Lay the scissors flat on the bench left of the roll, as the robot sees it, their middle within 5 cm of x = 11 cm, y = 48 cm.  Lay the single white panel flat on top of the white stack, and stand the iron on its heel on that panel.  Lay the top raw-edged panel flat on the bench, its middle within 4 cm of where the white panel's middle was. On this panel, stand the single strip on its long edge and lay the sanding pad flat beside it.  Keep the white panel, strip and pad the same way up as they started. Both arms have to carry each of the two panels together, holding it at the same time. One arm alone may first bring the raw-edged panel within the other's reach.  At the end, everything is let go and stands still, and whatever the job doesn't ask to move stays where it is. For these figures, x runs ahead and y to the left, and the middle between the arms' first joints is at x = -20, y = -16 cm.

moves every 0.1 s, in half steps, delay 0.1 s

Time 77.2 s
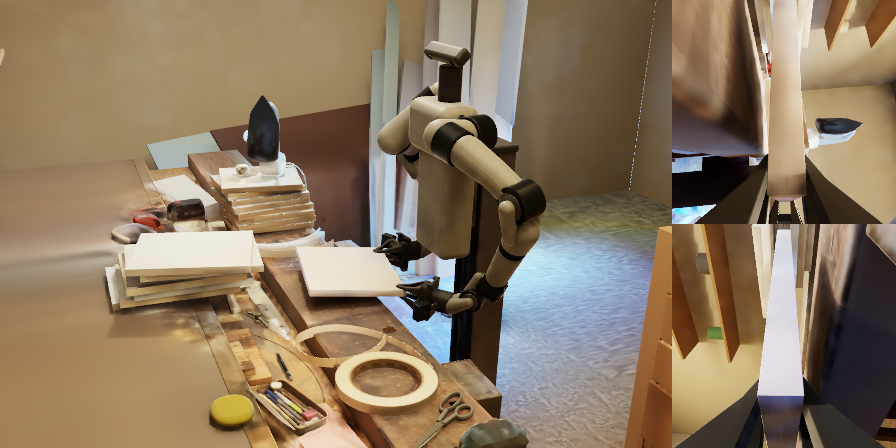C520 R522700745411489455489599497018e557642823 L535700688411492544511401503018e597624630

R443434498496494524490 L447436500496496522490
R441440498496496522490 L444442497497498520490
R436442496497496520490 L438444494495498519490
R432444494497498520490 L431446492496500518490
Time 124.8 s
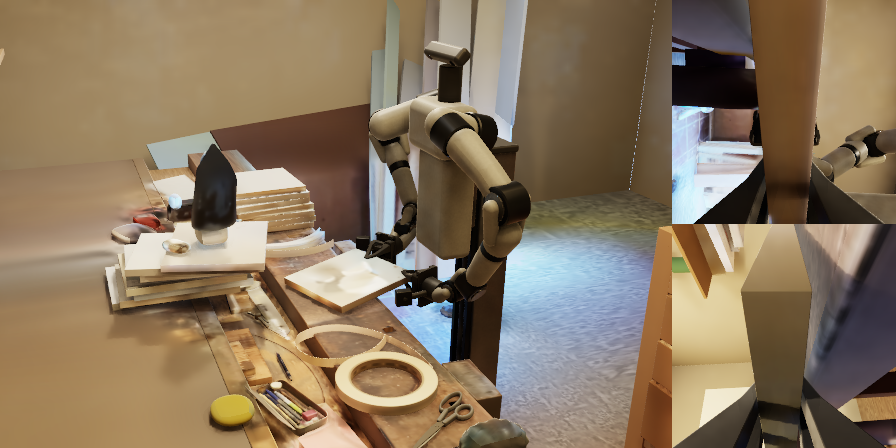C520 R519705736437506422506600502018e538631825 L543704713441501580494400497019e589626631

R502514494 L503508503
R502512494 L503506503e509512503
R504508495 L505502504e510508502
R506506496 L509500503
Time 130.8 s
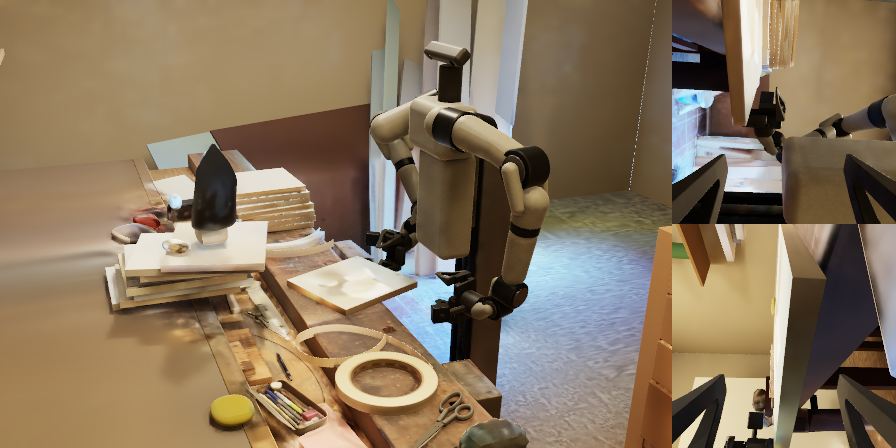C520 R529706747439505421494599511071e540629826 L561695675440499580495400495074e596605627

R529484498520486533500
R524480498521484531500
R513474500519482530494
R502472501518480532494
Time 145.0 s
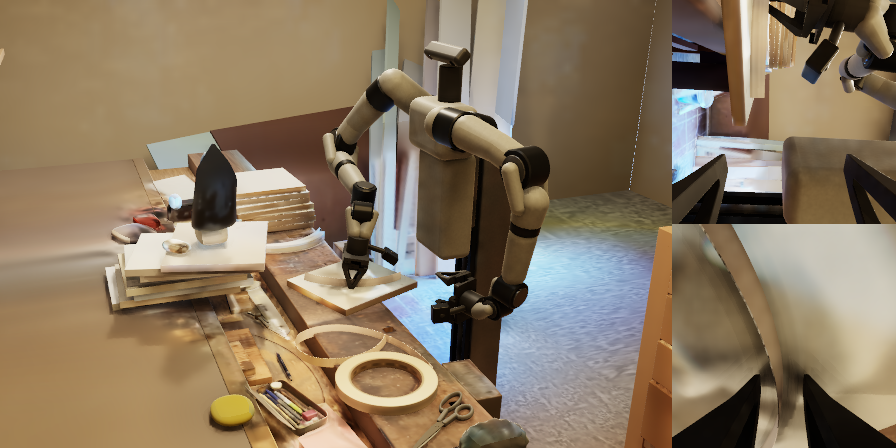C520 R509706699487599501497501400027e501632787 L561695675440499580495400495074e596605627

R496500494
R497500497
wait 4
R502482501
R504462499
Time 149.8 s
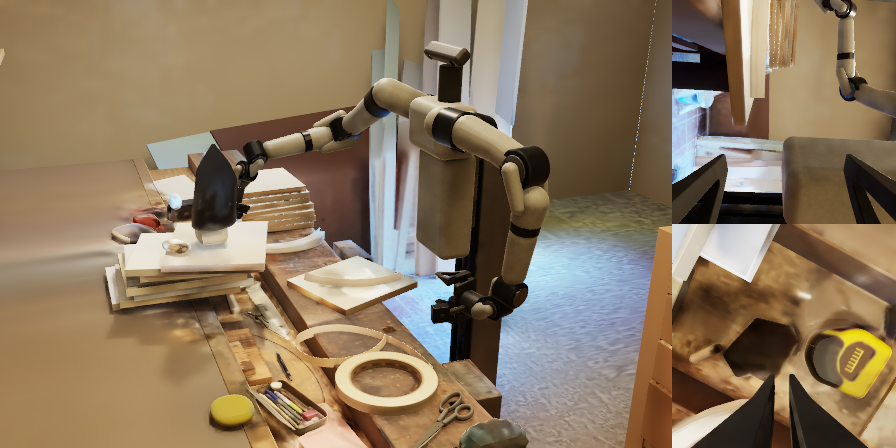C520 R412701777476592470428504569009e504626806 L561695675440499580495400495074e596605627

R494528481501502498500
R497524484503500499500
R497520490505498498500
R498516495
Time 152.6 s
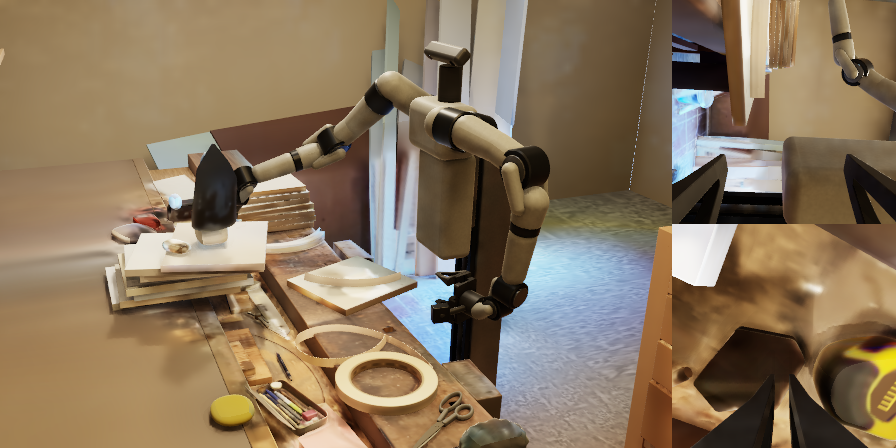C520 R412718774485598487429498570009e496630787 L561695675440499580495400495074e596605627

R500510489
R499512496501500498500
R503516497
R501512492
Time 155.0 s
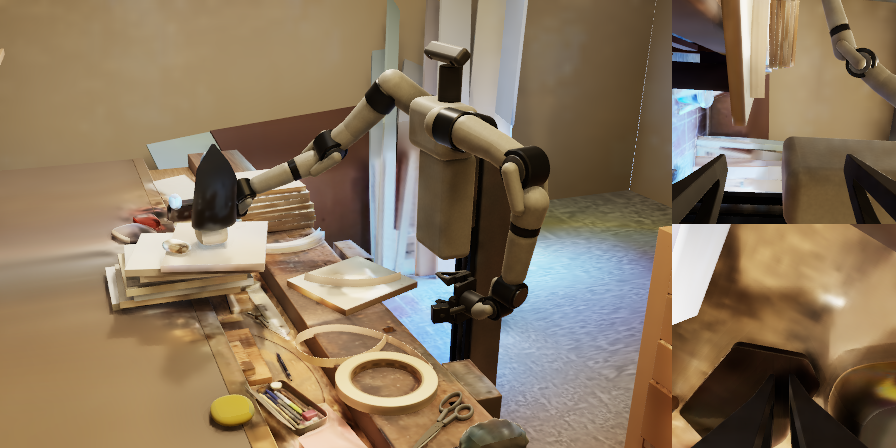C520 R411725771485598488428498569009e494632777 L561695675440499580495400495074e596605627

R509508488
R505508485
R506508483
R506506483
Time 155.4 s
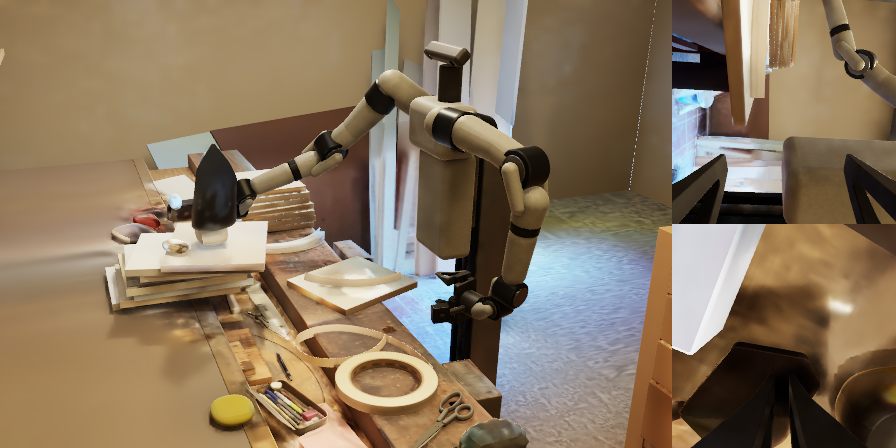C520 R412725769485598489428497569009e494632777 L561695675440499580495400495074e596605627

R506504489
R504494495
R505482498
R499462502
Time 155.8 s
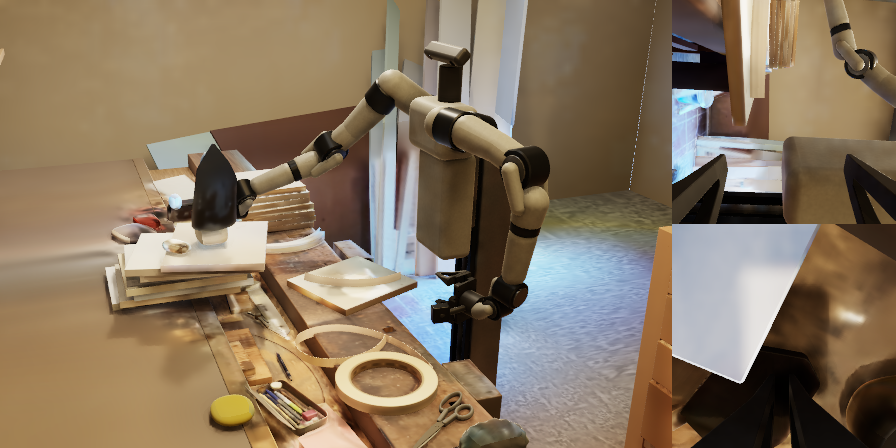C520 R412724766486598487427499569009e494632778 L561695675440499580495400495074e596605627

R492446516
R490452516498516499500
R490460505492526497500
R492472497490532498509
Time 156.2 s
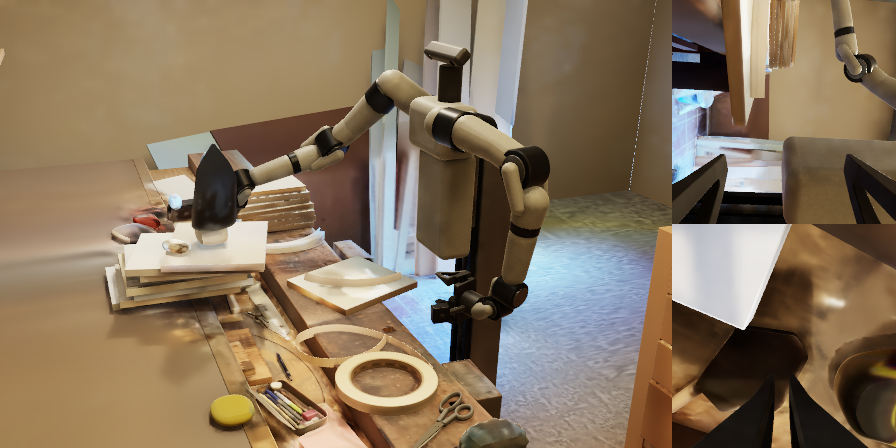C520 R412716769487598488434500575009e495630782 L561695675440499580495400495074e596605627

R494478487488534498509
R497484490488536498514
R498486489486534497509
R501492492491528497510
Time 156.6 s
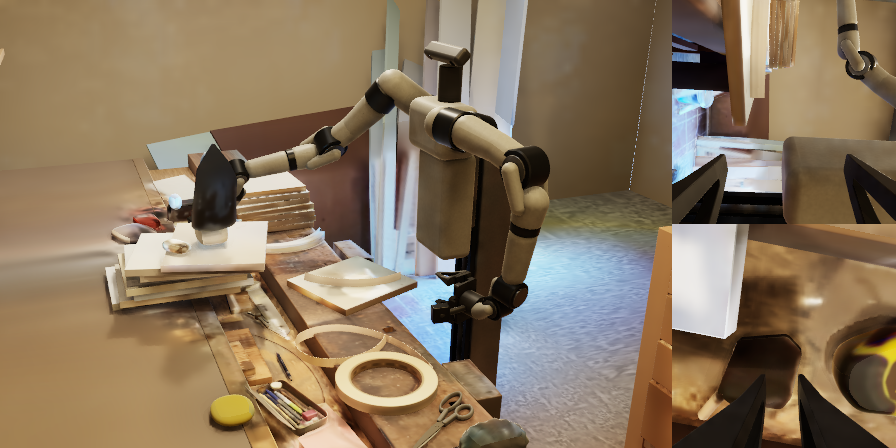C520 R410711768484597484454507589024e494630781 L561695675440499580495400495074e596605627

R503494492492524497506
R505500491495514496540
R504504495497504497540
R501502496498500499534
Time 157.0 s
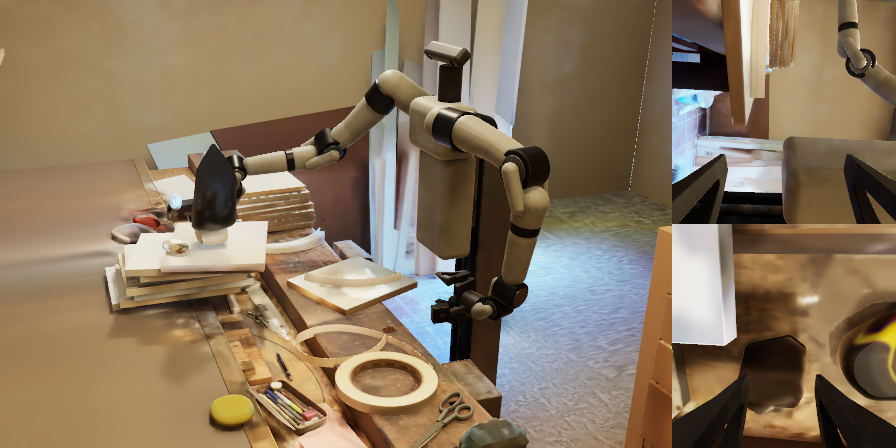C520 R411711768485597482465512593061e494631779 L561695675440499580495400495074e596605627

R496496499499500502515e504508501
R496496499501500503505
R503502503
R507506498
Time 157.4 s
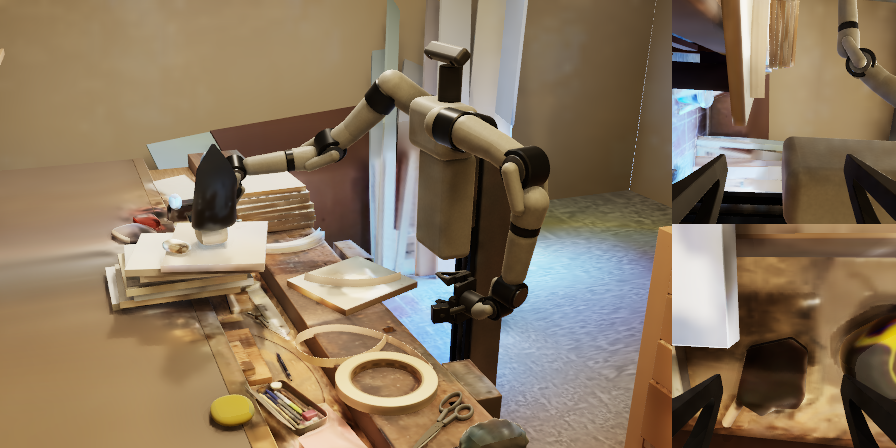C520 R410710767483597482464511593075e494632779 L561695675440499580495400495074e596605627

hold
R496496499
hold
hold
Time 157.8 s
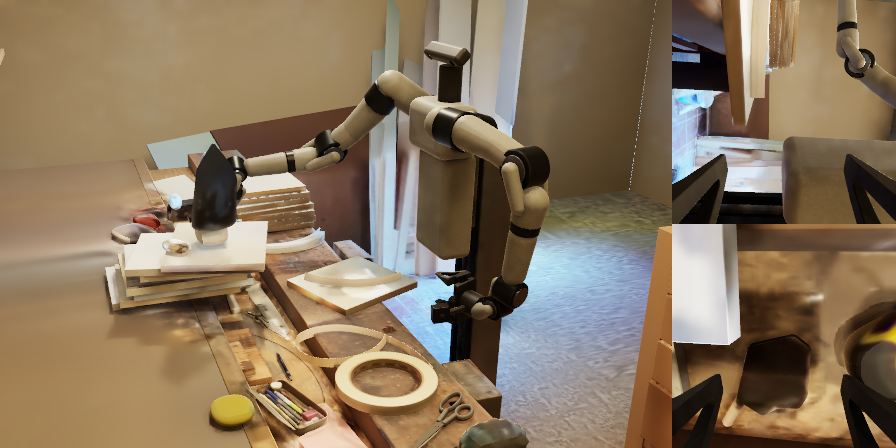C520 R411711767484597482464511593075e494633779 L561695675440499580495400495074e596605627

hold
R498506499
R499510497497498503500
R501514498
R498512499498498506500
R501516504
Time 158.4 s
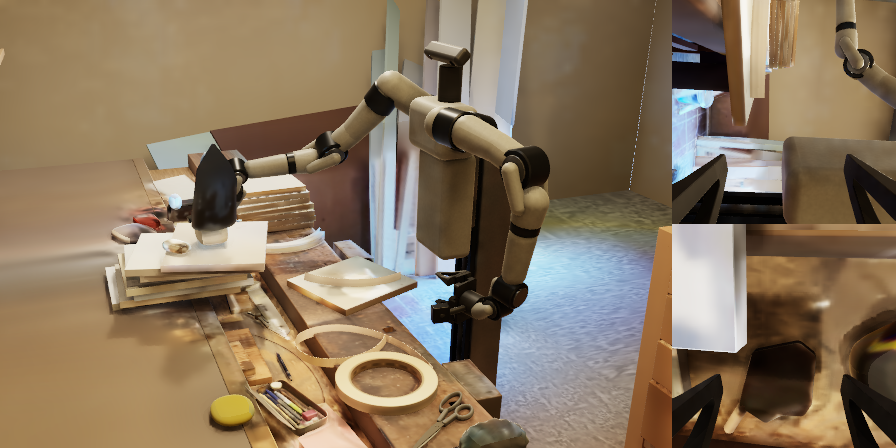C520 R410713766482596480463512592075e495634779 L561695675440499580495400495074e596605627

R501518503499500504500
R498514499497500503500
R501518498497500503500
R501514498498502506500
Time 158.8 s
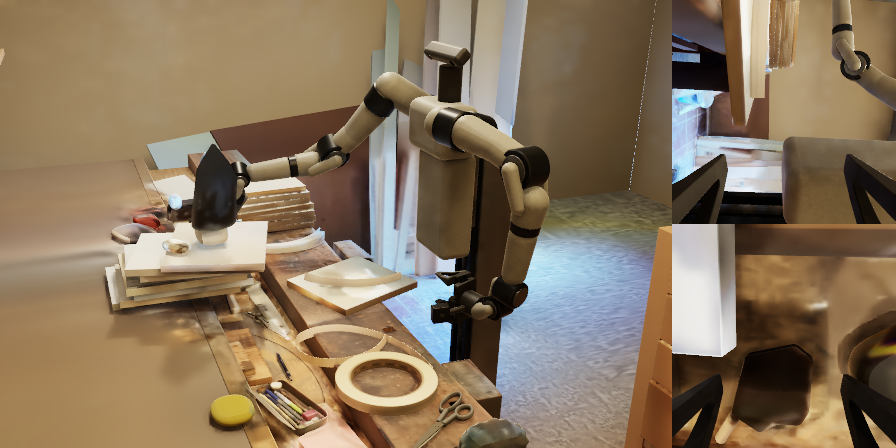C520 R410715767479596480462511592075e496636780 L561695675440499580495400495074e596605627

R503516497
R503518497499500504500
R498514499
R501518498499500504500
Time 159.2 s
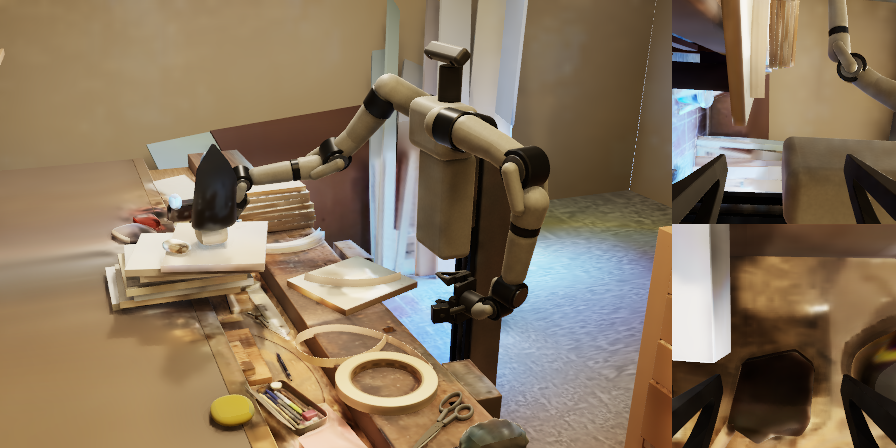C520 R410717766476595479463511592075e498639780 L561695675440499580495400495074e596605627

R500516494498500506500
R503516499
R501516496499502504500
R498514495
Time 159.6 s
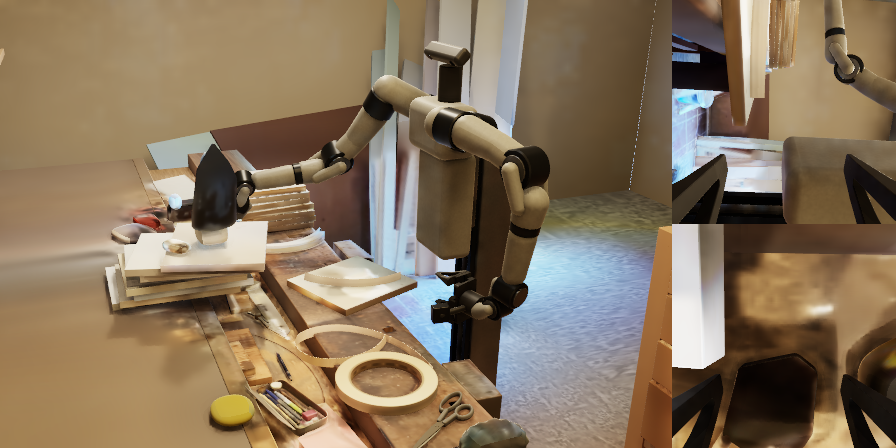C520 R410720766473594479463510592075e499641780 L561695675440499580495400495074e596605627

R501514496
R502514494501500503500
R501514498
R503518499502502501500
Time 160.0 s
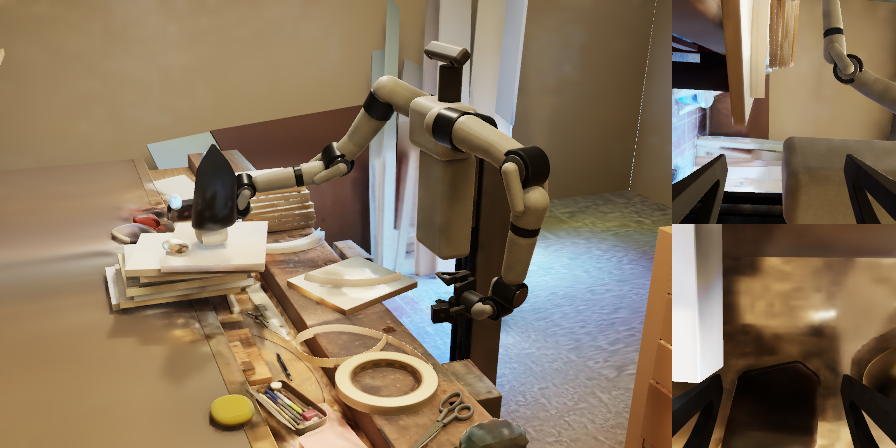C520 R410722765472594479463509592075e499642779 L561695675440499580495400495074e596605627

R499514496502504501500
R498512499
R495508496503502503500
R496506499
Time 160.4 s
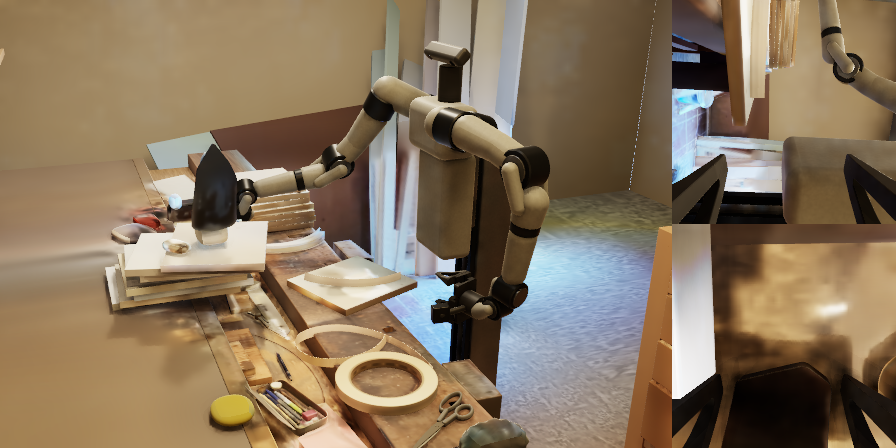C520 R410725764471594481465508593075e499643777 L561695675440499580495400495074e596605627

R496504499
R497506501503500503500
R499508502
R501508503
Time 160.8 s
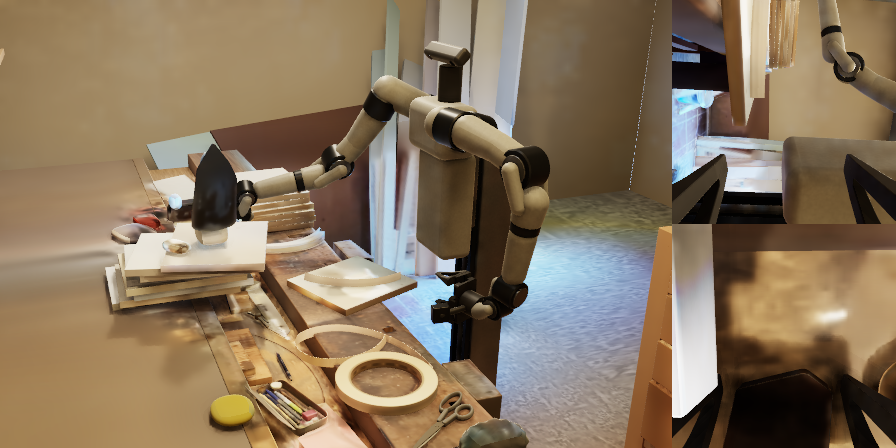C520 R410726764470594482465507594075e499643776 L561695675440499580495400495074e596605627

R502508501
R502510501
R502512501
R500500500
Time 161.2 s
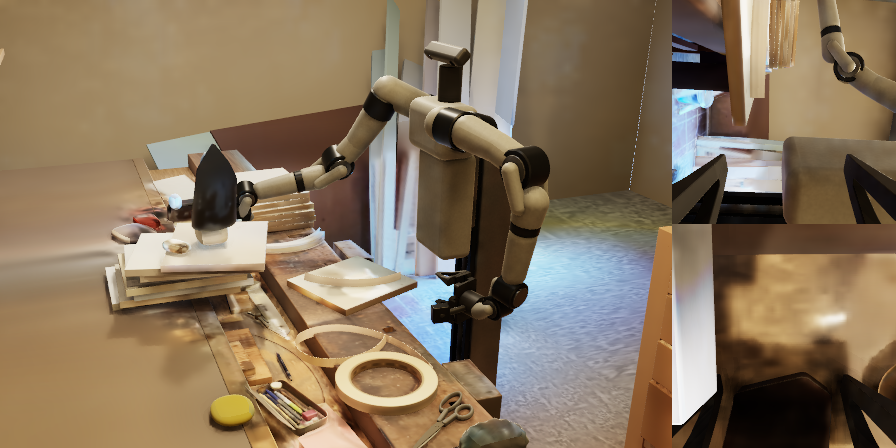C520 R409726764469593482465506594075e499643776 L561695675440499580495400495074e596605627

R500500500
hold
hold
hold
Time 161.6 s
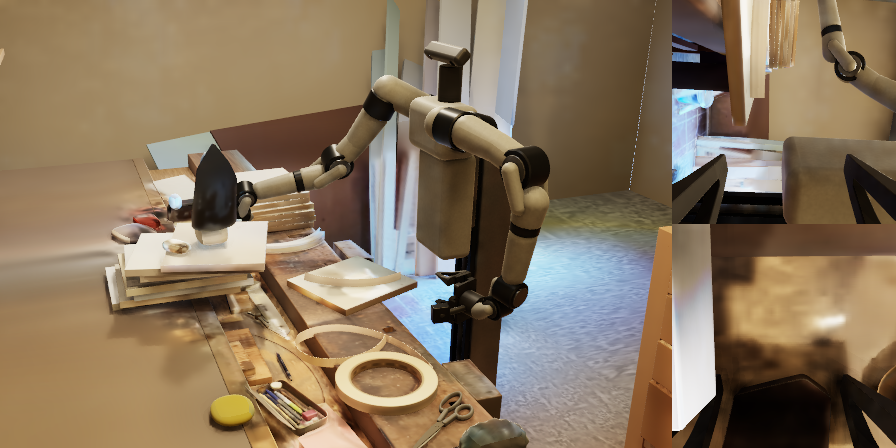C520 R409726764469593482465506594075e499643776 L561695675440499580495400495074e596605627

hold
R503502503
R505500504
R505500504500502500460
R503502503499502497460
R502502501499500497460
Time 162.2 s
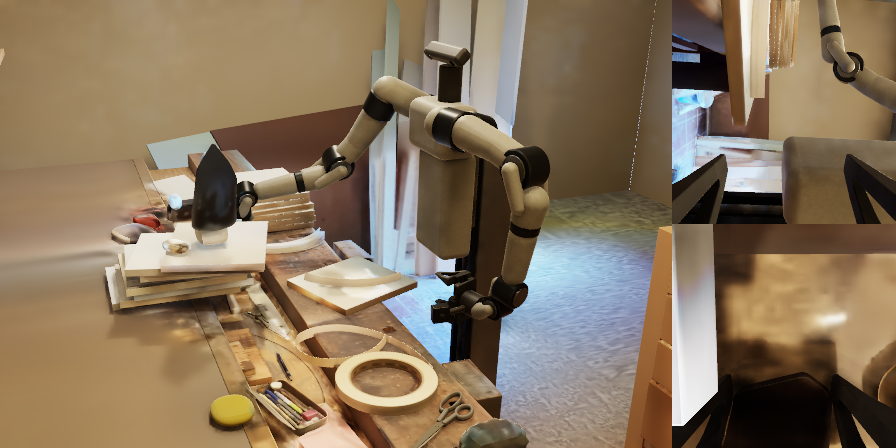C520 R409726764469594483465506594054e499643776 L561695675440499580495400495074e596605627

R502502501500500500460
R500498500499500502460
R502502501498500499460
R503488503497496497490
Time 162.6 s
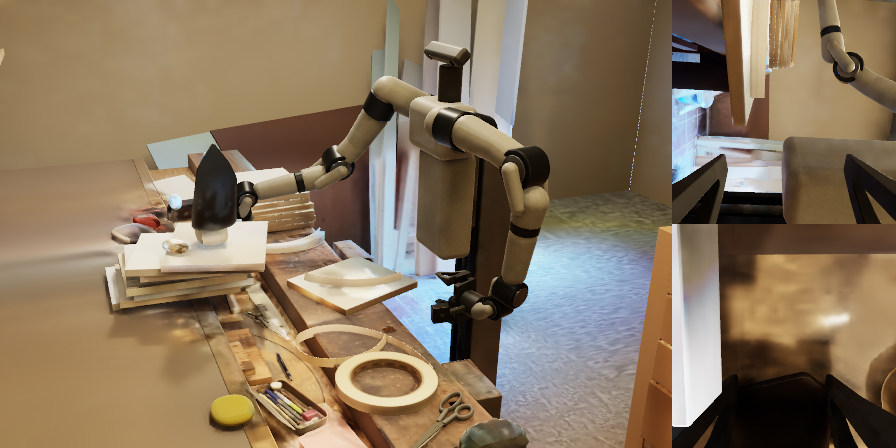C520 R410726764470594482465507593054e499643777 L561695675440499580495400495074e596605627

R503476503493490495490
R499460502491486497490
R497456501491486497490
R496448501492488497490
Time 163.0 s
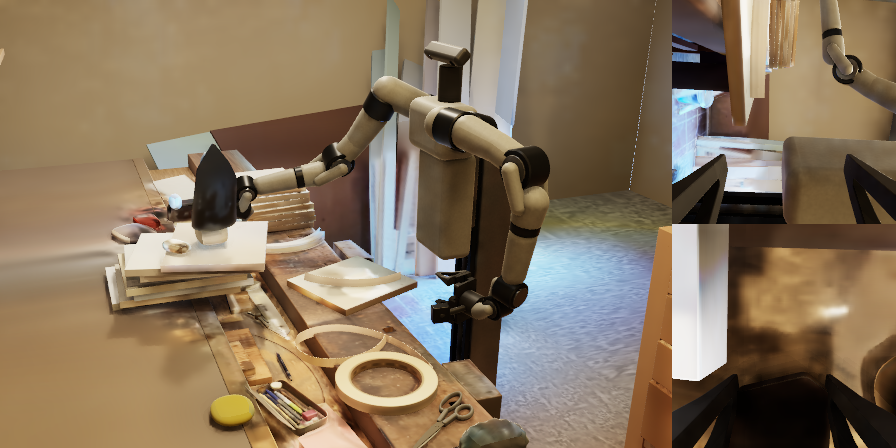C520 R411720765476594474458514590054e499641782 L561695675440499580495400495074e596605627

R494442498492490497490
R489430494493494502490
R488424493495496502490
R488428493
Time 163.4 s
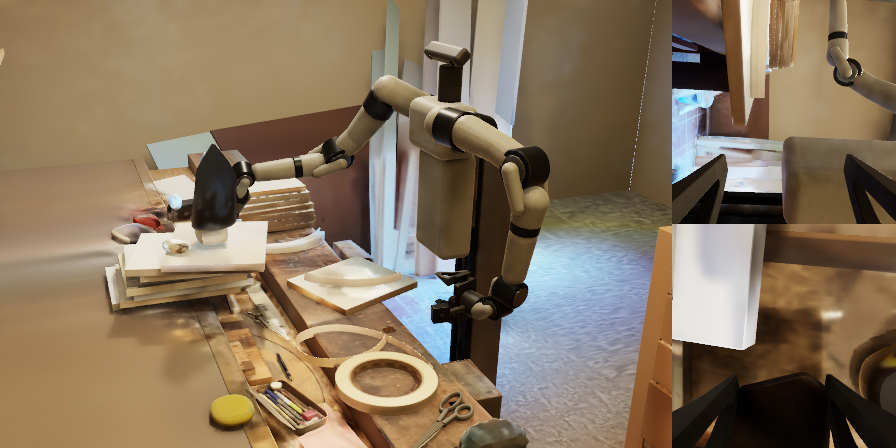C520 R410709764477593470455517588050e499638786 L561695675440499580495400495074e596605627

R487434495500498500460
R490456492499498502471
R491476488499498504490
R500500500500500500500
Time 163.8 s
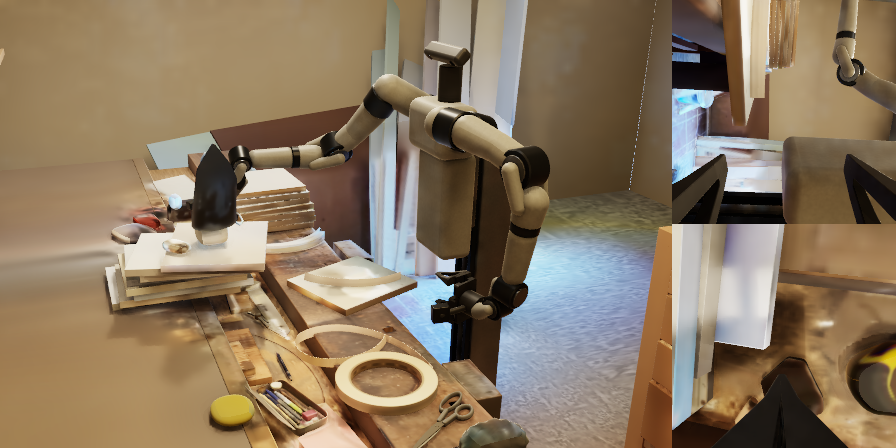C520 R408701763476592470454516587000e498635788 L561695675440499580495400495074e596605627

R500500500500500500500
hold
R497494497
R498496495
